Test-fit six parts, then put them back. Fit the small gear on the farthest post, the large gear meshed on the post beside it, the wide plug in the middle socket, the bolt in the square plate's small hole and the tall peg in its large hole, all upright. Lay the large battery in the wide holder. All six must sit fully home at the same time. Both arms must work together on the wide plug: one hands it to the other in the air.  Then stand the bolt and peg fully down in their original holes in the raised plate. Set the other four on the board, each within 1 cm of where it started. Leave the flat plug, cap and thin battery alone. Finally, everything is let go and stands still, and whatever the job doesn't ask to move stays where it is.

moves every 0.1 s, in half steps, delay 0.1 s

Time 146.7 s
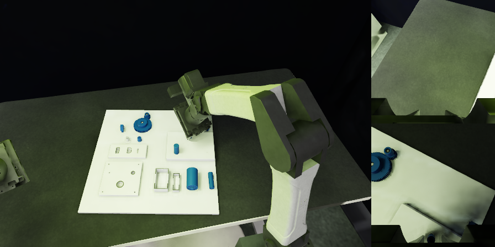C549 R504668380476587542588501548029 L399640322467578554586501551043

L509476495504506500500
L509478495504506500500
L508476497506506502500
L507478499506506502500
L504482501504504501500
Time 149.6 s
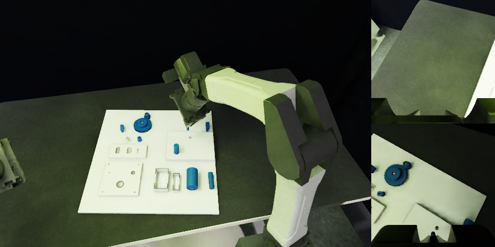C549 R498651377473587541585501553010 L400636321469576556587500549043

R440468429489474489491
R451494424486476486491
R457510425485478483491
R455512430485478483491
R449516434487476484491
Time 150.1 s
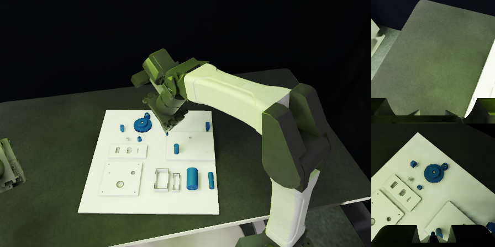C549 R483644364467588534573501568010 L400636321469576556587500549043

R445526437485476483491
R448536436486476481491
R452540438486478481491
R458554442486480481491
R464564451487482484491
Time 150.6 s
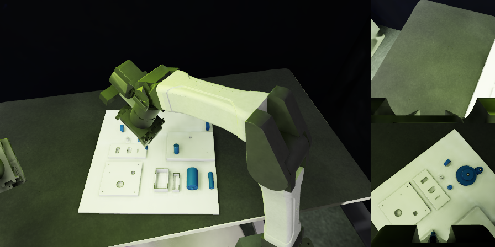C549 R470646352466591524560501580010 L400636321469576556587500549043

R471572460489486485491
R483560474492490488491
R484554481493492491491
R485552483495492491491
R490550487495494491491
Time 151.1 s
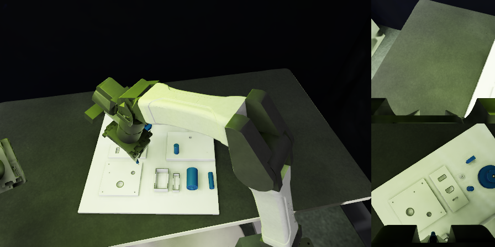C549 R465652347468593520555501584010 L400637321469577556587500549043

R490556492495496491491
R494556498495498491491
R497556501495498491491
R500556500495498491491
R501554498495498491491
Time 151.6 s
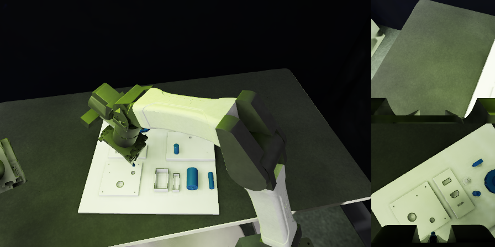C549 R462656347468593520554501584010 L400637321469577556587500549043

R501554498495498491491
R501552498493498491491
R503552499494498489491
R503548497494498489491
R503540497495498491491
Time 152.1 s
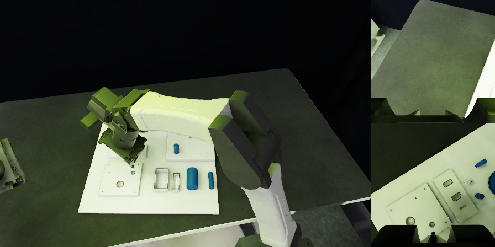C549 R461659348469593519553501584010 L400637321469577556587500549043

R503532497496500494491
R503530497496500494491
R504530495496498494491
R506530496495498491491
R507528494495500491491
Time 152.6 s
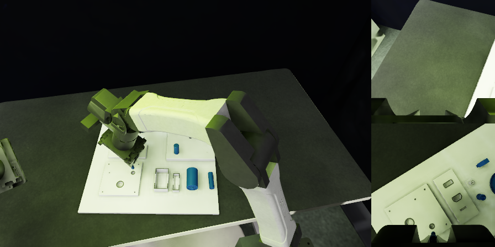C549 R461660348469593519553501585010 L400637321469577556587500549043

R507524494496500494491
R506510496
R503500497
hold
hold
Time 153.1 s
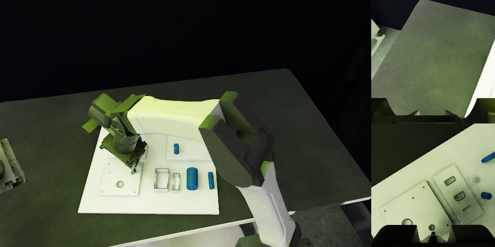C549 R462664347472594517553501585010 L400637321469576556587500549043

hold
hold
hold
hold
hold
hold
R500496500
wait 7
R496500500499504502491
R492504499497510503491
R491508501497510503491
R491512501497508501491
R492512503
R492512503
R492512503
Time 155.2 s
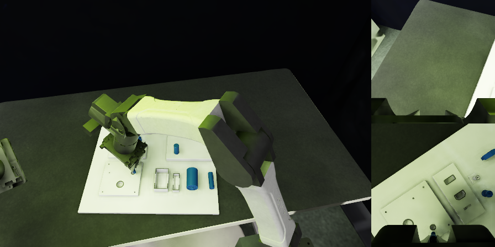C549 R462664347472594517556502583010 L400637321469576556587500549043

R492512503
R492512503
R494512504
R491514505
R493516506
R494514504
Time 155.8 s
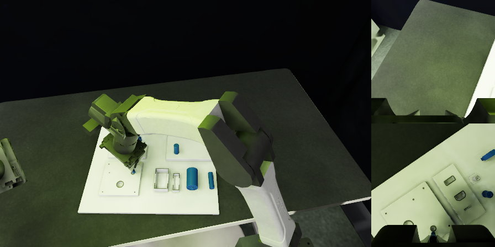C549 R461665347471594517557502582010 L400637321469576556587500549043

R494510504
R494508504
R494508504
R494510504
R494510504
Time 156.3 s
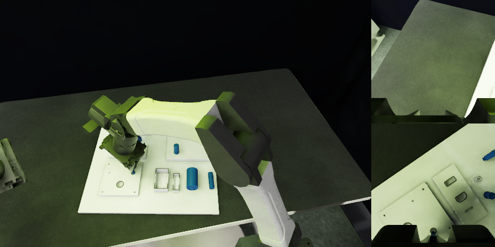C549 R461666347471594517557502582010 L400637321469576556587500549043

R496510505
R496508505
R497508503
R497508503
R497508503
R497506503
R497506503
R500506500
